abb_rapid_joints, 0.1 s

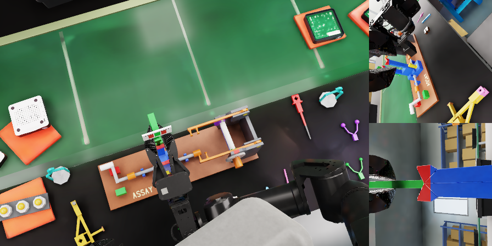R joints -33 -21 94 -94 169 18 91, 415 22 262, 96 1 28, -1 100 1, 14. L joints -18 117 -82 -150 -120 12 -3, 195 190 208, 41 -62 -67, 69 69 -23, 20. Camera 153 38 1142, 28 -9 -96, -32 -95 0
T_ROB_R: MoveAbsJ [-33.5,-20.6,94.1,-94.3,168.7,17.8,91.1], vmax, fine, tool0;
T_ROB_R: g_MoveTo 13.8;
T_ROB_L: MoveAbsJ [-18.0,117.0,-81.8,-150.4,-120.3,12.4,-2.7], vmax, fine, tool0;
T_ROB_L: g_MoveTo 19.7;

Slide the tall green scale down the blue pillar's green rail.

T_ROB_R: MoveAbsJ [-33.2,-19.9,94.2,-92.6,169.1,18.9,91.1], vmax, fine, tool0;
T_ROB_R: g_MoveTo 0.0;
